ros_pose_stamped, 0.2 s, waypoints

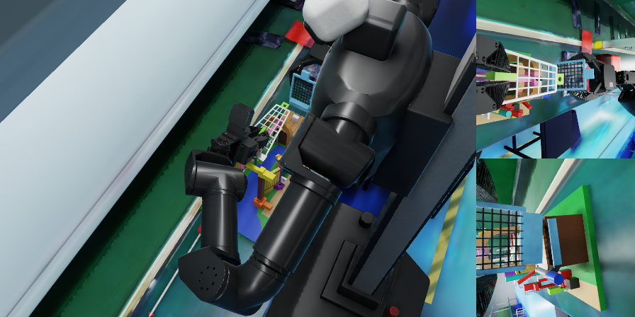R 217 -257 151, 12 89 -44, -97 19 12, 84. L 236 -2 229, -10 -86 -50, -99 12 0, 9. Camera -68 731 1265, 26 -50 -83, -89 -46 0
right_pose: {position: {x: 0.2172, y: -0.2572, z: 0.1514}, orientation: {x: -0.514, y: 0.673, z: 0.376, w: 0.376}}
right_gripper: {position: 0.0836}
left_pose: {position: {x: 0.2357, y: -0.0020, z: 0.2289}, orientation: {x: 0.574, y: -0.648, z: 0.333, w: 0.373}}
left_gripper: {position: 0.0090}

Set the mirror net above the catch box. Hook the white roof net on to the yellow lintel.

right_pose: {position: {x: 0.2118, y: -0.2521, z: 0.1518}, orientation: {x: -0.540, y: 0.663, z: 0.360, w: 0.374}}
right_gripper: {position: 0.0721}
left_pose: {position: {x: 0.2357, y: -0.0019, z: 0.2291}, orientation: {x: 0.574, y: -0.648, z: 0.334, w: 0.373}}
left_gripper: {position: 0.0000}
